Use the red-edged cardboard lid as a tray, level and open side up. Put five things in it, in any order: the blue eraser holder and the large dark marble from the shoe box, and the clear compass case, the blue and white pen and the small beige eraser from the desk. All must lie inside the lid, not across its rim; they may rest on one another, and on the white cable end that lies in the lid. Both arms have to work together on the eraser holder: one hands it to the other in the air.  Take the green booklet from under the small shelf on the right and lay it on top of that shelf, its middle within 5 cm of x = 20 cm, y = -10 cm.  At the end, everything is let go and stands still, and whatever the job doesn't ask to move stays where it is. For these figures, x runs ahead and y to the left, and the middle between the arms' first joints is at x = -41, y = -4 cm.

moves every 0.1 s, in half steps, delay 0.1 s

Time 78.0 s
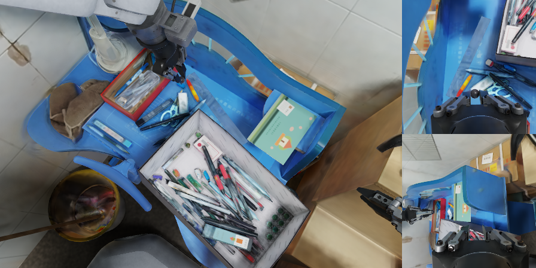C571 R569631270457569558556571457026e572523163 L487664347522598503450514415016e416528307

L462534557514508502490e480530514
L470534554513508501490
L473534551512510499490
L468536555514508500490
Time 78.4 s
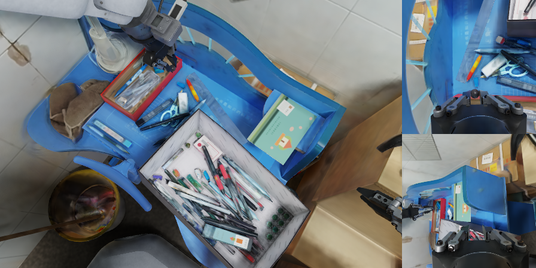C571 R569631270457569558556571457026e572523163 L482670357522597511445521420016e414533309

L467546550514510500490
L474550539510512500490
L477538524506508501490
L490534510e494528509
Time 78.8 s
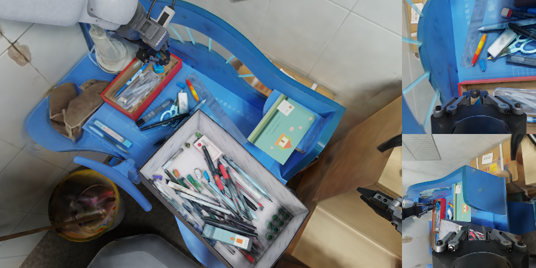C571 R569631270457569558556571457026e572523163 L477678365524596517439528426016e414538311

L497536502e496532508
L498532497
L500526500
L501522502
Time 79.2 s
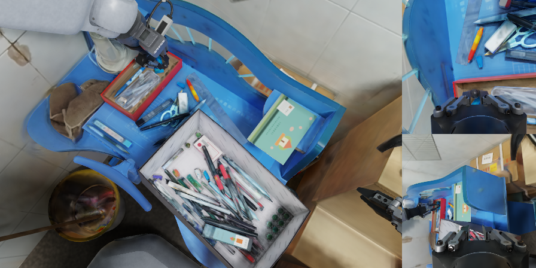C571 R569631270457569558556571457026e572523163 L477683366524596517439528426016e414543312

L500522497
L503518498
L503510498
L500512497
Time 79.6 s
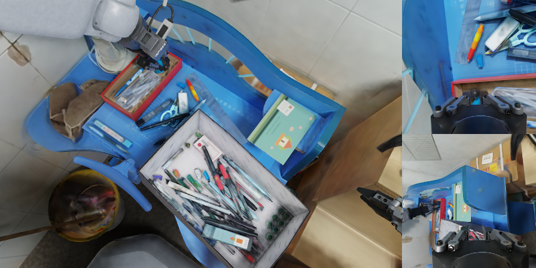C571 R569631270457569558556571457026e572523163 L477686366524596517439529426016e415545313

L499516496
L499520496
L500514497
L502506499500500500514
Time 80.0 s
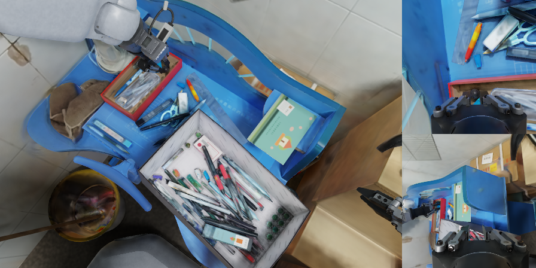C571 R569631270457569558556571457026e572523163 L476689366524596517439528426016e415547313

L503502498500500500509
L503502498500500500507
L503502498
L503502498
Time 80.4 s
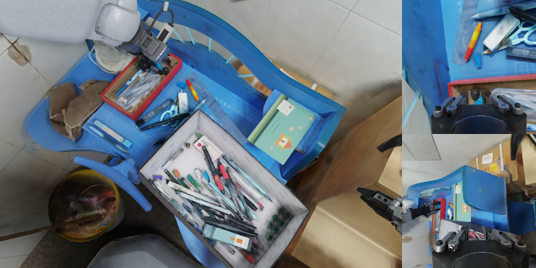C571 R569631270457569558556571457026e572523163 L477689366524596517439528426025e415547313

hold
hold
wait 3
L496480498
L495460496
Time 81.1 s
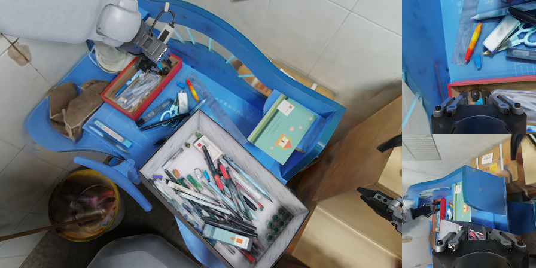C571 R569631270457569558556571457026e572523163 L477688365524596517439528426025e415545312

L495442489
L496438481
L509438454
L520438432e463452487
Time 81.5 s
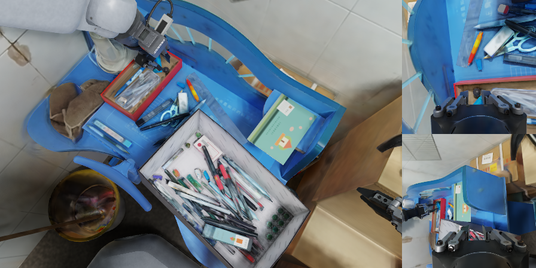C571 R569631270457569558556571457026e572523163 L477676362523596518439529426025e411537310

L528436416e462456485
L531434413
L533432415
L531432416
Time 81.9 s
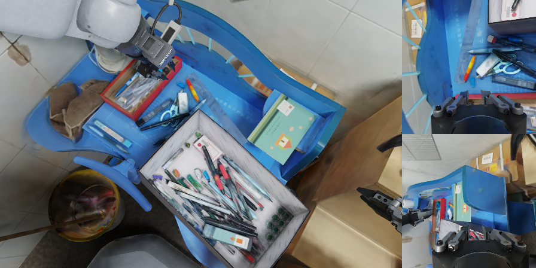C571 R569631270457569558556571457026e572523163 L483663346523596518440528426025e406527307

L531432416
L531432416
L528438423
L528442429
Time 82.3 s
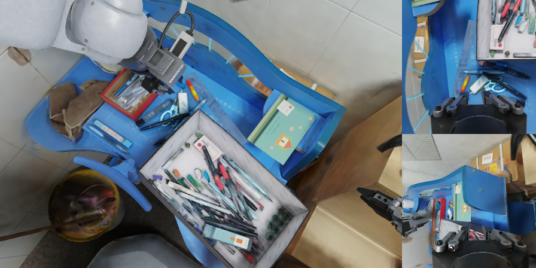C571 R569631270457569558556571457026e572523163 L489650330523596517440528425025e404519303

L520458446
L515468460
L506486481
L503494493e510484490
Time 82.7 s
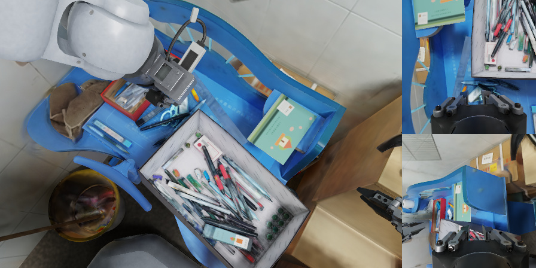C571 R569631270457569558556571457026e572523163 L492643322524596517439528426025e404514300

Le509486491
hold
hold
hold
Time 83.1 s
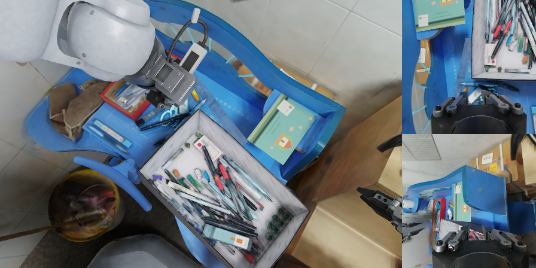C571 R569631270457569558556571457026e572523163 L492643322524596517439528426025e405513299

hold
hold
hold
hold
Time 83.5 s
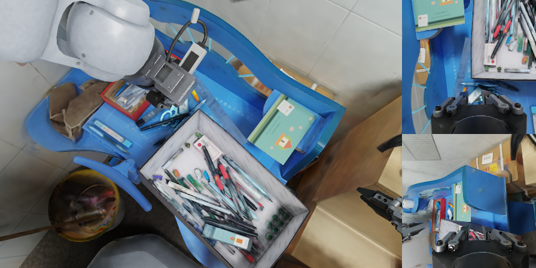C571 R569631270457569558556571457026e572523163 L492643322524596517439528426025e405513299

hold
hold
hold
hold
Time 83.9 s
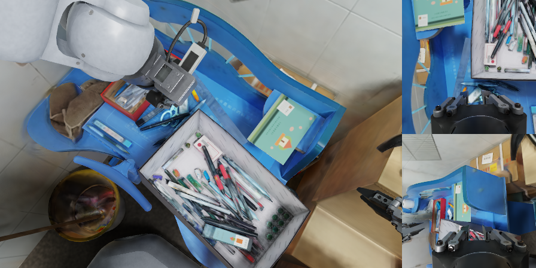C571 R569631270457569558556571457026e572523163 L492643322524596517439528426025e405513299

hold
hold
hold
hold
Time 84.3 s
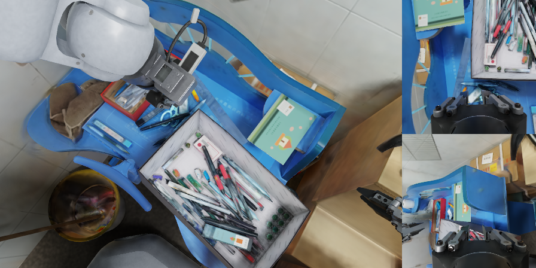C571 R569631270457569558556571457026e572523163 L492643322524596517439528426025e405513299

done
